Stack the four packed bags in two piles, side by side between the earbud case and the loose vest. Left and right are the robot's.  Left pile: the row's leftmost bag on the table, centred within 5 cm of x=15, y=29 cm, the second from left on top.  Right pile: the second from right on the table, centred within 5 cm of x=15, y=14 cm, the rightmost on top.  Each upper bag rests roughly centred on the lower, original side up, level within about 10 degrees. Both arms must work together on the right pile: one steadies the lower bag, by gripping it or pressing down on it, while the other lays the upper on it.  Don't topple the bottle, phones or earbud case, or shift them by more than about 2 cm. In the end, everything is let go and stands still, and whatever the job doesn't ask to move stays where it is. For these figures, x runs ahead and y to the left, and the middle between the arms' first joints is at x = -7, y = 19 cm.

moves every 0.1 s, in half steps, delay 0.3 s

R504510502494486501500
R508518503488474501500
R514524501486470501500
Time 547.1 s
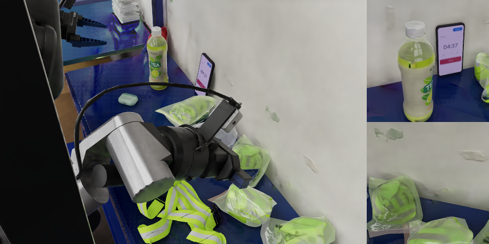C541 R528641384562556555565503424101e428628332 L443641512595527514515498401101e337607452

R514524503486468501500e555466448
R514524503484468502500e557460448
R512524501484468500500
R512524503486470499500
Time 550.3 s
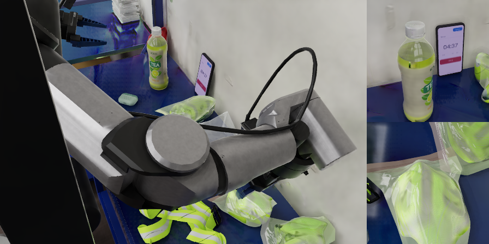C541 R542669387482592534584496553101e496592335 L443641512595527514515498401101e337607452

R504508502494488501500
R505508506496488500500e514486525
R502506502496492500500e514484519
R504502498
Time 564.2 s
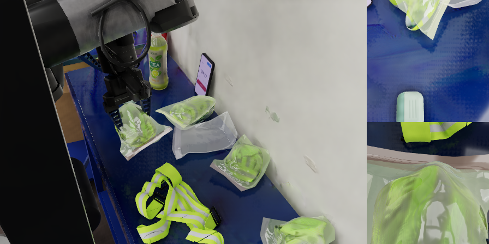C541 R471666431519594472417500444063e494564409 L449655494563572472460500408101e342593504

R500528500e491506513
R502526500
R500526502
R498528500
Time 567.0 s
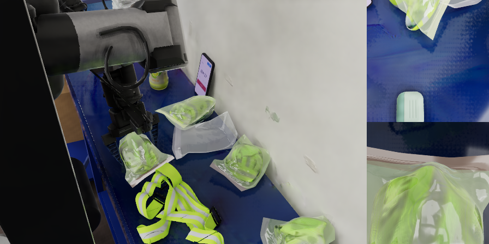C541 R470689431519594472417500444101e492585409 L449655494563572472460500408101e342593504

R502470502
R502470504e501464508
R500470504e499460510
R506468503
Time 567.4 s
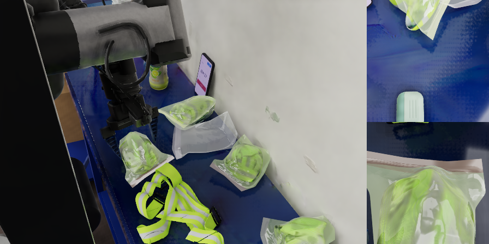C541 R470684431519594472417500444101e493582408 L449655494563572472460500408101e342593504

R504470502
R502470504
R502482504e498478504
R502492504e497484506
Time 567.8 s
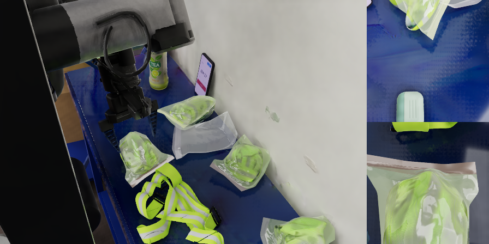C541 R470677431519594472417500444101e493574410 L449655494563572472460500408101e342593504

R504498502
hold
hold
hold
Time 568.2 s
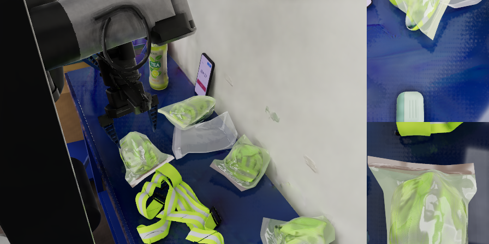C541 R471674431519594472417500444101e493571410 L449655494563572472460500408101e342593504

R504502502500504500500e504502496
R517506504504516502500e512502483
R537510510511532505500e527502463
R559514512517548506500e539502442
R583518508521562506500e545502423
R608520499524572504500e547502407
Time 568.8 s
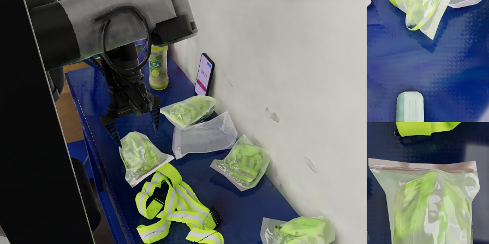C541 R473675432516595473413501450101e495571407 L449655494563572472460500408101e342593504

R633520485526580501500e544502391
R655518465526586499500e536502380
R677514436528590495500e528502371
R690510407527590491500e515498366
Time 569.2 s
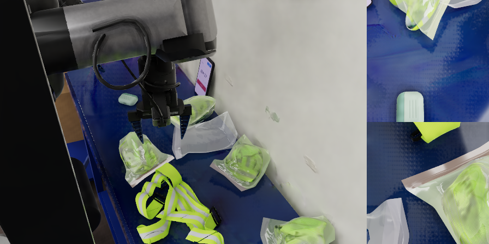C541 R490678434503599485400502493101e503571391 L449655494563572472460500408101e342593504

R691504373523590488500e503496367
R686496345520586482500e490492374
R670488327518578480500e480490381
R649480317514570479500e474488394
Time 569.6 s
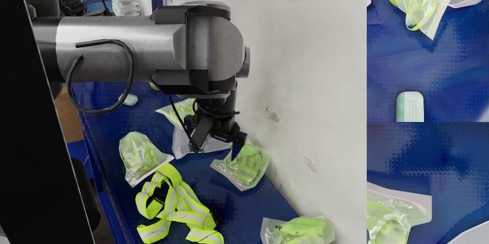C541 R526680421503600505416500554101e508570366 L449655494563572472460500408101e342593504

R623474321510562479500e471486410
R593470340508548481500e471486428
R564476373505536485500e477488448
R534486420501522492500e485494469
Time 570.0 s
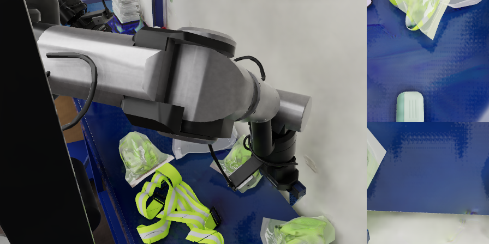C541 R559677388522597511456500590101e505568344 L449655494563572472460500408101e342593504

R513494469500508496500e493498489
R505498491
hold
hold
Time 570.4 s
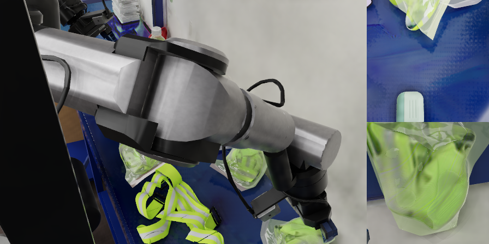C541 R570673367533594508476500597101e501566334 L449655494563572472460500408101e342593504

hold
L502504498e502504500
L505516487496506498500e506516497
L509530473491512495500e514534497
L516544458489516493500e522548494
L520554440487522491500e529558493
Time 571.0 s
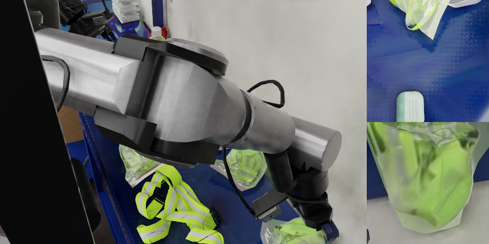C541 R571673366533594508476500597101e500566334 L449656494563572471459500409101e342594504

L524558421485528487500e537564492
L527558405485532485500e545566492
L527554391485534485500e551564491
L523546385485536485500e554560493
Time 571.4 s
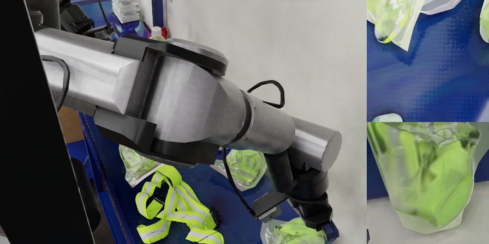C541 R571673366533594508476500597101e500566334 L452665484562566457446497416101e347604503

L517538390486534485500e551552491
L513530402488530485500e545542492
L507520423491524489500e538530494
L503512451495514494500e524518496
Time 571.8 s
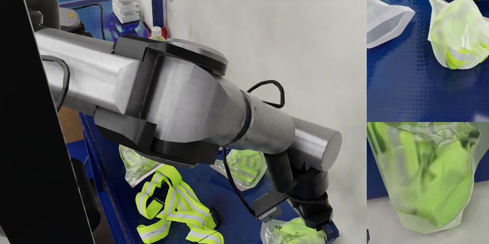C541 R571673366533594508476500597101e500566334 L457675465557555439428497430101e356615501

L502504480e510508497
L502502496
hold
hold
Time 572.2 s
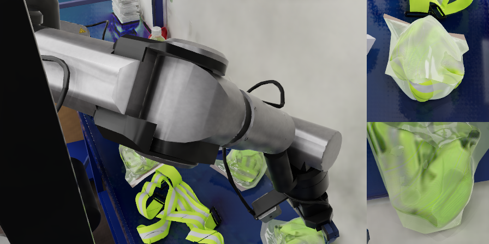C541 R571673366533594508476500597101e500566334 L458679450549547427417500444101e363621500

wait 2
R498510502 L505504491
R496522504500498500500 L512506483
R495530507500496502500 L516508476
R494530503e498530496 L516508478
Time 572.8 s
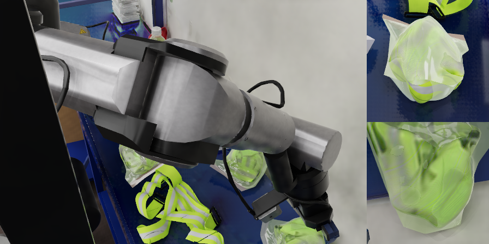C541 R571673366534594508476500597101e500567334 L458679449549547427417500444101e364622500

R494528503500498500500e495532494 L516508478
R492532505502498502500 L516508480
R492532503 L516510480
R496530504 L514512481
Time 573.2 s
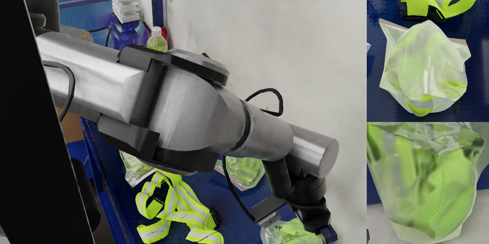C541 R571677367534594508474501597101e501571335 L461681445549547427417500444101e366624498

R498530504 L514514479
R496530502 L512516481
R496530500 L512516481
R496530500 L512514483
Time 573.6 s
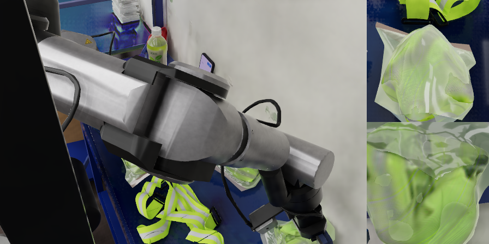C541 R570683367533594509473500596101e501575336 L464683441549547427417500444101e369627496

R496530500 L514514481
R496530500 L514516481
R496518502500500500460 L510514483
R496508502500500500460 L509510487
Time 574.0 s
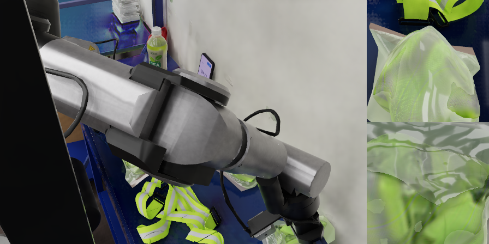C541 R570689367533594509473500596101e501579338 L467686438549547427417500444101e372629494

R498502502500498500460 L507508491
R498502502500498500460 L505506493
R496502502500500502460 L504504498500500498460
R496502500500500502460 L502500498500500498460
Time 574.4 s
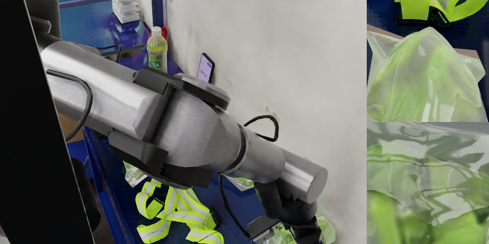C541 R570691367533594509473500596069e501581339 L468689435549547427417500444101e374631492

R498502502500500500460 L500500500498500500460
R498502502500500500460 L500500500500500500460
L502500500500500500460
L502498500500500500460
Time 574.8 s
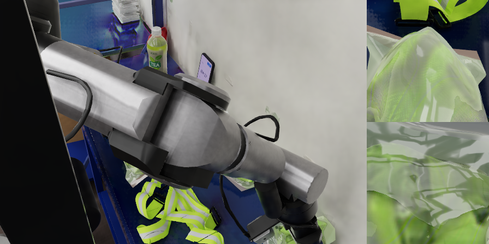C541 R570691367533594509473500596065e501581339 L469690434549546426417500444067e375631491

L500498500500500500460
L500500500500500500460
hold
R498488500
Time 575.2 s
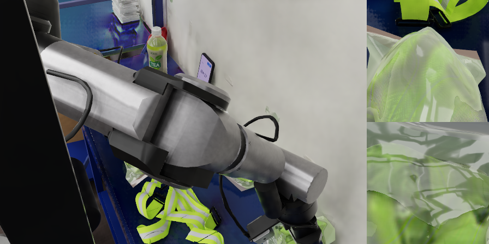C541 R570691367533594509473500596065e501581339 L469690434549547426417500444062e375631492

R498478500
R504480498
R510478497
R506476497
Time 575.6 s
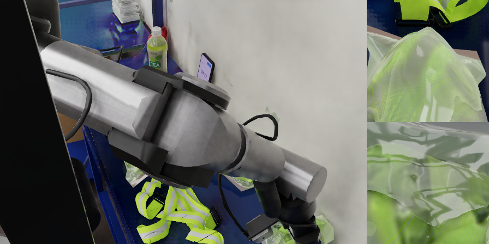C541 R569691368532594510473500596065e501580338 L469690434549547426417500444062e375631492

R508474497
R508476495
R506478497
R506478497
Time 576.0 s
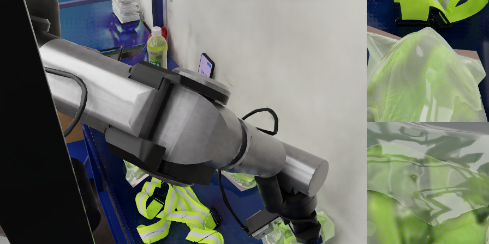C541 R569688368532594510472500596065e501578337 L469690434549547426417500444062e375631492

R506480497
R508480495
R508482495
R508484497
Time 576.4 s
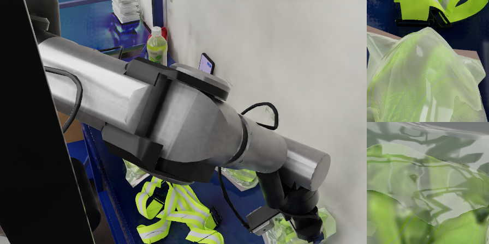C541 R569684368532594510472500596065e501575336 L469690434549547426417500444062e375631492

R506484499
R506484499
R508484497
R508488497
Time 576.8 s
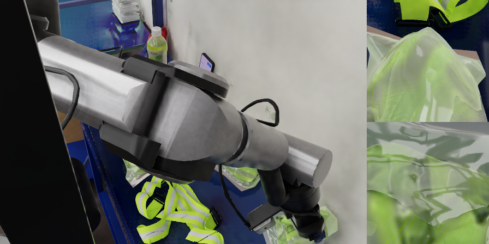C541 R569682367532594509472500596065e501574335 L469690434549547426417500444062e375631492

R506486499
R506484499
R508484497
R508484497
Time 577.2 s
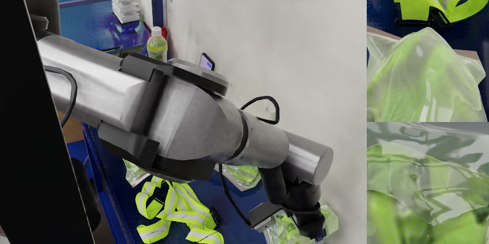C541 R569681367532594509473500596065e500573334 L469690434549547426417500444062e375631492

R506484501
R508484501
R508484499
R508486499
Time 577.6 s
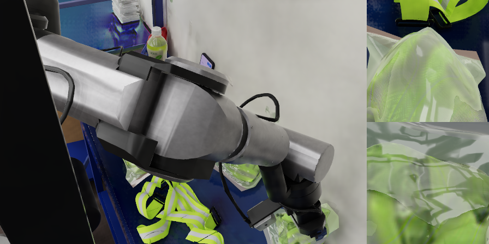C541 R569679367532594509473500596065e500572334 L469690434549547426417500444062e375631492

R508490499
R508492499
R506492499
R506492499
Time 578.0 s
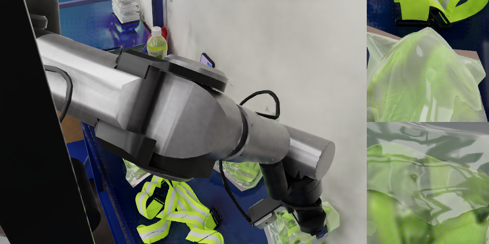C541 R569678367532594509472500596065e500571334 L469690434549547426417500444062e375631492

R508492499
R506494499
R504498498
hold
hold
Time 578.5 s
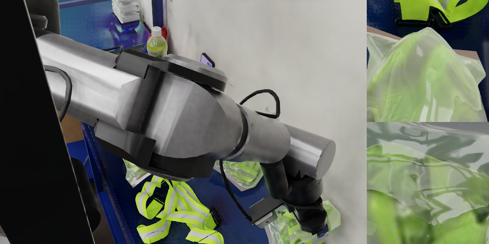C541 R569677368533594509472500596065e500571333 L469690434549547426417500444062e375631492

hold
R495500511500496502490e500500502
R476500543500484504490e502498504
R448500585501466506490e505494510
R416496627503448508490e508490515
R388488648503434510490e510488519
R362480654503424510490e510488521
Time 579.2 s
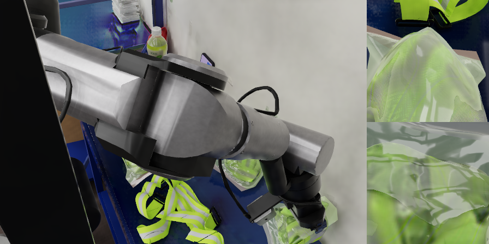C541 R567677372531594512465500594065e500571334 L469690434549547426417500444062e375631492

R342470652505416506490e510486525
R323460640504410504490e511482527
R310454615504406502490e511482527
R310450589504406500490e511482527
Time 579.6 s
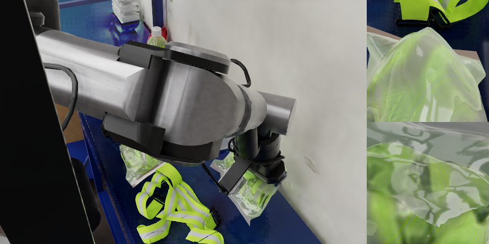C541 R543674401516596525425495566065e502568338 L469690434549547426417500444062e375631492

R317450564506410495490e509480527
R329452539506416495490e509480525
R349458515506426495490e506482522
R380466502506438495490e504486518
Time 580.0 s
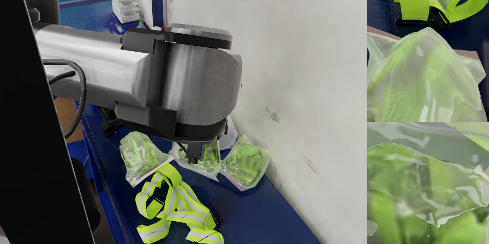C541 R506665423497595532400495505065e504565342 L469690434549547426417500444062e375631492

R411474493504454496490e503490514
R447486493502472498490e503494510
R478494498500488498490e501498506
R492498499
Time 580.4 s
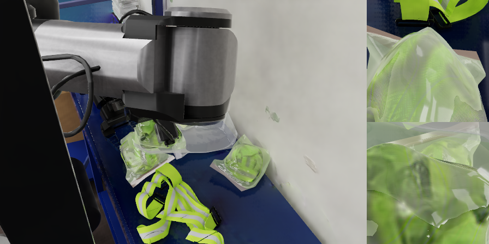C541 R478657426485594531410499457065e505561346 L469690434549547426417500444062e375631492

R494500499
R496500498
R496500498
R496500498
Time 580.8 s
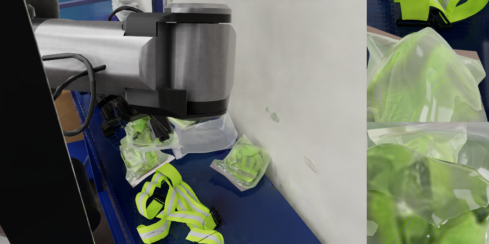C541 R474656425484594530413501450065e505561347 L469690434549547426417500444062e375631492

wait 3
R496510504
R493520509
R493526511
R493528511
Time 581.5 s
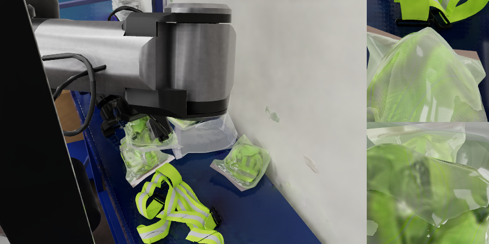C541 R473656425483594529414501450064e505561348 L469690434549547426417500444062e375631492

R493528511
R493526509
R493526511
R493528511e501532508
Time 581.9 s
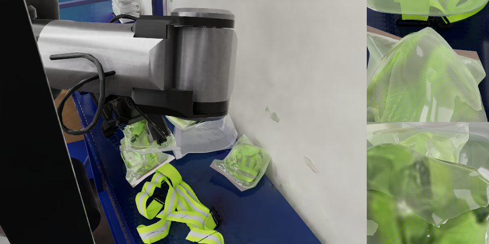C541 R472660428484594530414501450064e507565351 L469690434549547426417500444062e375631492

R491528511e501534506
R491526511500502502490
R493524511
R495526511
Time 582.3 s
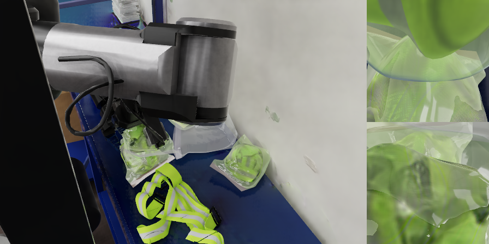C541 R470666430484594529414501449064e507570355 L469690434549547426417500444062e375631492

R495528509
R495530507
R496526502
R498520498
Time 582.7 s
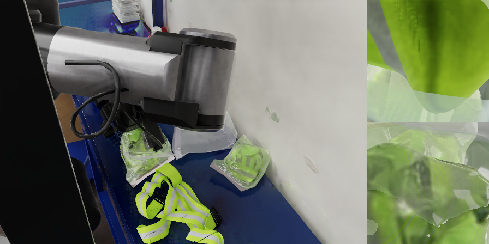C541 R469670432483594530413500450064e508575357 L469690434549547426417500444062e375631492

R500514498
R502512500e497516492
R502508500500500502538e497516492
R502504500500500502538
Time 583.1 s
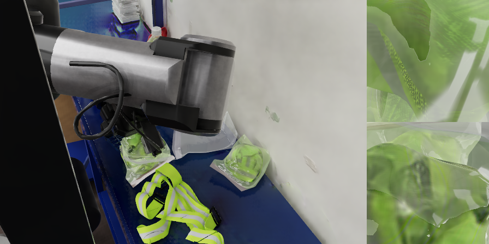C541 R468674433483594530414500450064e507578359 L469690434549547426417500444062e375631492

R502504498500500500531
R502502500500500500511
R502490498 L500498500500500500539
R502478500 L500498500500500500539
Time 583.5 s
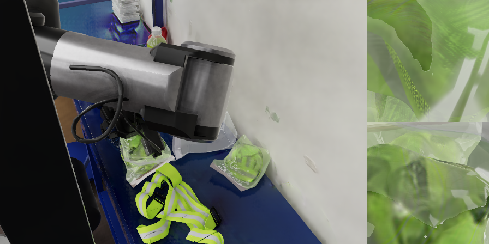C541 R468676433482594530414500449095e507580358 L469690434549547426417500444062e375631492

R504470502 L500500500500500500532
R502470502 L500500500500500500512
R504470500 L495494507
R502470500 L489488515
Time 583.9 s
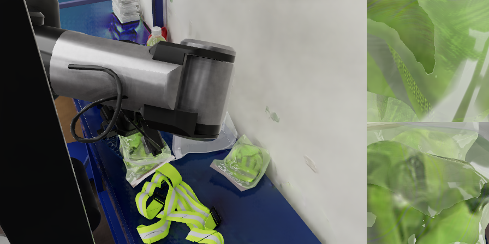C541 R468673433482594529414499450101e507578357 L469689434549547426417500444093e375631492

R504470502 L486484519
R502470502 L486484519
R504470502 L488484519
R502470500 L488486519
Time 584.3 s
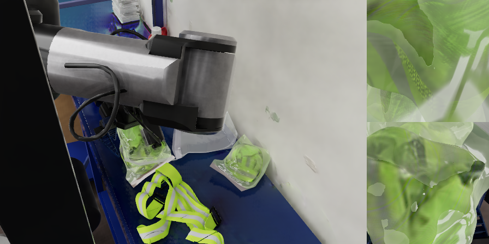C541 R468667432482594529414499449101e507574356 L468688436549546426417500445100e373630493

R504480500 L488484519
R502492500 L490482519500498502500
R502500500 L494480519502494504500
L498480518504492504500
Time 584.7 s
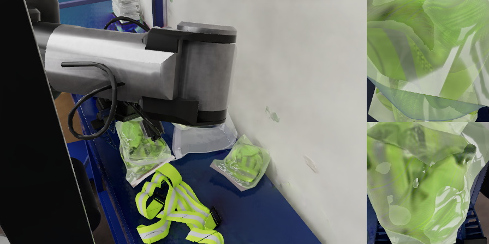C541 R468662433482594530414499450101e508571356 L466685440549546426417500445100e371628495

L500480518504492502500
L500480518504492502500
L500480520504492504500
L502478520504492504500
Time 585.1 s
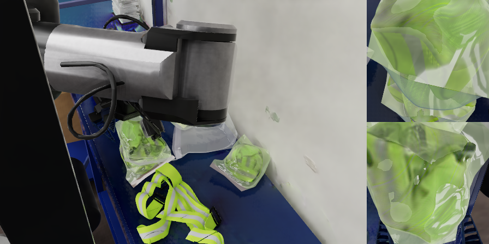C541 R468661433482594530414499449101e508570355 L465681443551549429419499441100e368625498

L502478520504492504500
L502480518504492502500
L502480518504492502500
L500480518504492504500
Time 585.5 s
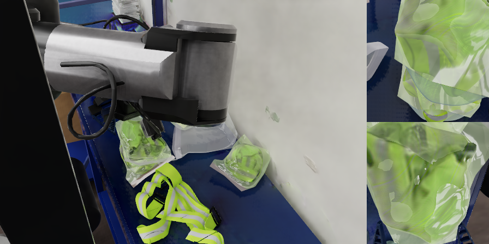C541 R468661433482594530414499449101e508570355 L465677446553552433422499437100e365623499

L499486512
L499490510502498502500
L499488512502496504500
L499488512504496502500
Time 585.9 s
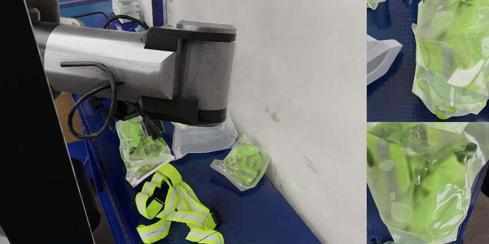C541 R469661433482594530414499449101e508570355 L466673450556555438426499433100e363621500

L499488510502496502500
L499490510502494502500
L501490510
L499490508502496502500
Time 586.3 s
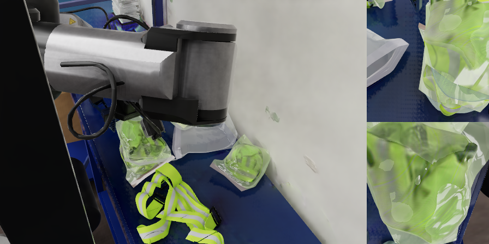C541 R469661433482594530414499449101e508570355 L466670452557557440428499431100e362620501

L499492508
L499492506502498502500
L499494508
L499494506502498502500
